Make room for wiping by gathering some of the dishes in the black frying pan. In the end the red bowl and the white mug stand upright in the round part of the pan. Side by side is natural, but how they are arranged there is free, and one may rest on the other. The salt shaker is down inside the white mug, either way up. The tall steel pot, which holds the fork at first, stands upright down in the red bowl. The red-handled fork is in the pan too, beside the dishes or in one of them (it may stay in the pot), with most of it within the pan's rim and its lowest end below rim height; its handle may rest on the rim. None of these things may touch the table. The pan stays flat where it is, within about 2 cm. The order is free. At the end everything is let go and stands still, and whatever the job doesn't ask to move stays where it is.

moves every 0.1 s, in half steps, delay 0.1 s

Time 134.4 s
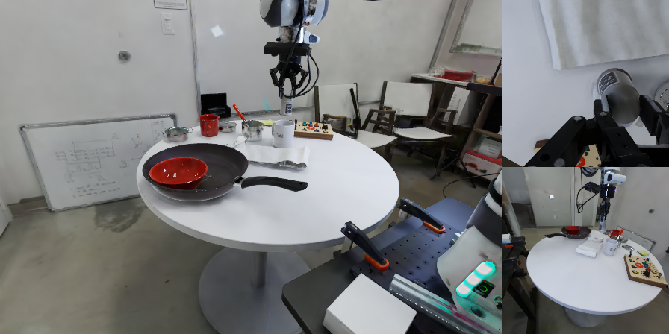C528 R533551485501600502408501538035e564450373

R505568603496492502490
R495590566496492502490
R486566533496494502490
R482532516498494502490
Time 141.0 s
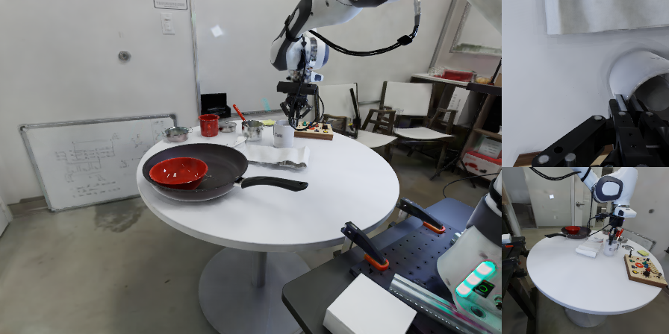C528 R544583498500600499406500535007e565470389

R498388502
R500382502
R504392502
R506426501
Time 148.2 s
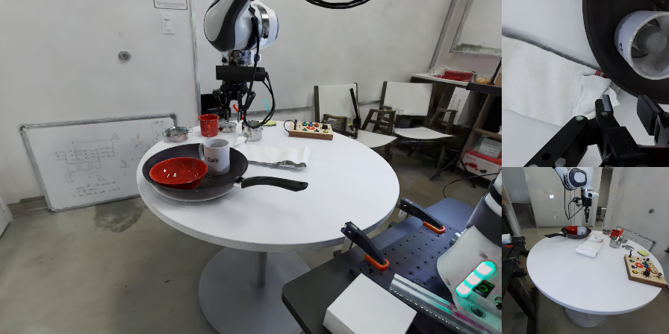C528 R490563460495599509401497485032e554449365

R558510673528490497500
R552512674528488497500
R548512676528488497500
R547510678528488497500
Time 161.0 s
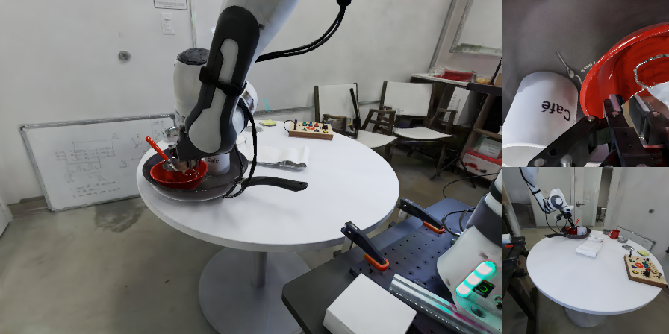C528 R458589422484590540409502459016e532458340

R507504493
R507500495
R506498497
R504466496
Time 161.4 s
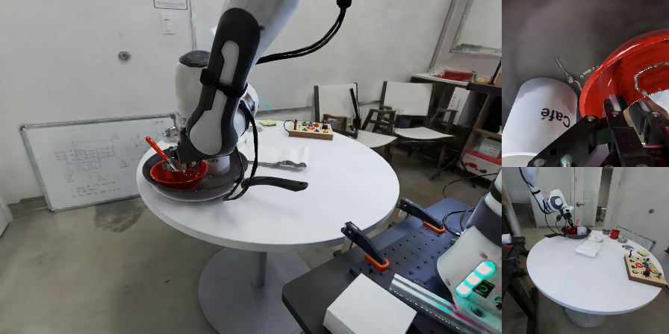C528 R459590421483590540409501459016e532458340

R502436498
R502392498
R508358497
R515360494501498494540
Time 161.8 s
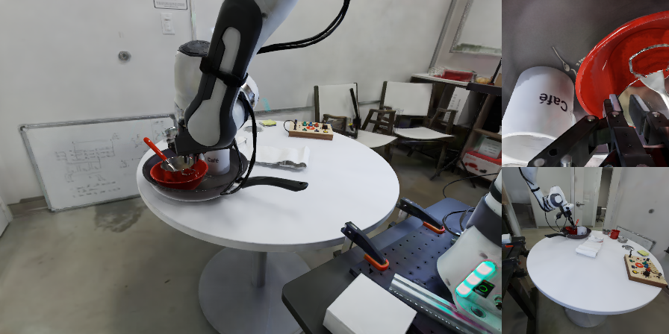C528 R457582422481590540408498460016e535454340

R519376488501496494540
R522422486501496492540
R523462488501496492540
R523488492501496490540
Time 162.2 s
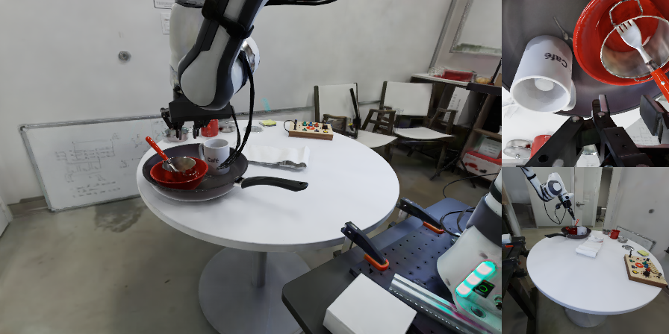C528 R456565421480589540408496461042e543445337

R520498498501496490540
R516496500503496490532
R514494501503496490523
R510492501503496492514
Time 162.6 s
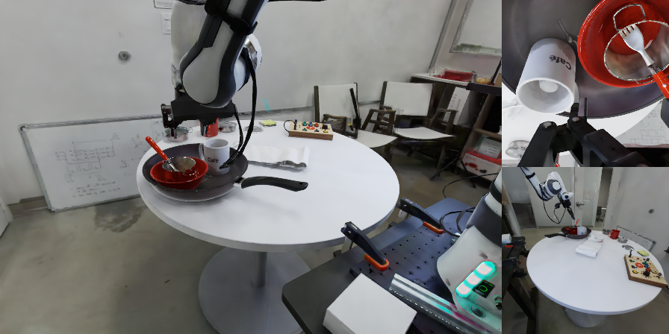C528 R458565421482590540408499460082e544444336

R506492499500498496505
R502494498
R502496500
hold
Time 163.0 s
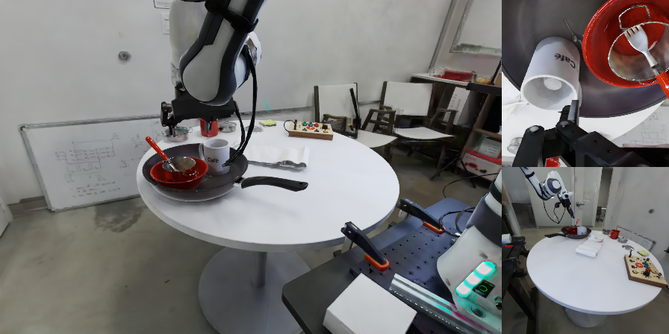C528 R459564421483590540409501459087e544443335

hold
hold
hold
hold
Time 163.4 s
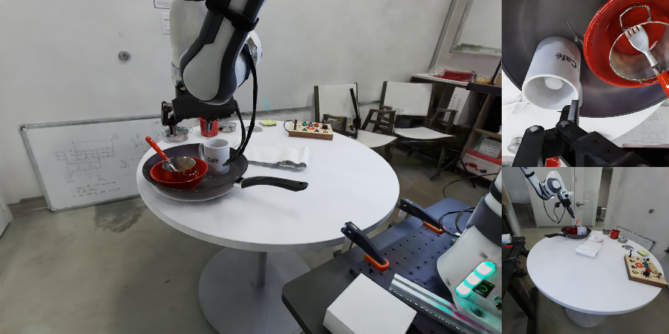C528 R459564421483590540409501459087e544443336

hold
hold
hold
hold
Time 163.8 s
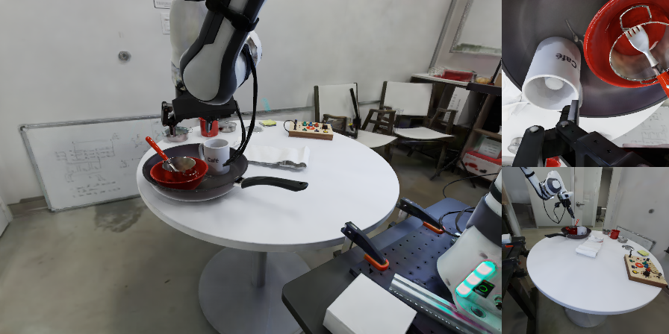C528 R459564421483590540409501459087e544443336

hold
hold
hold
hold
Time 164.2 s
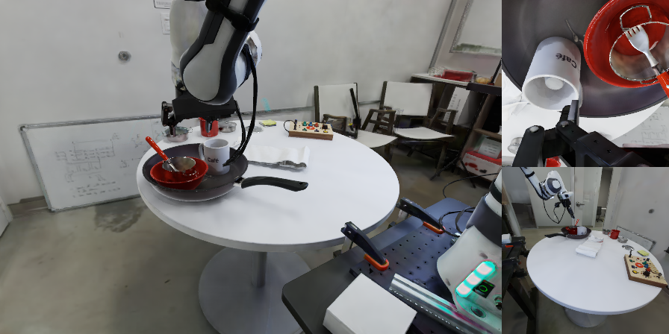C528 R459564421483590540409501459087e544443336

done
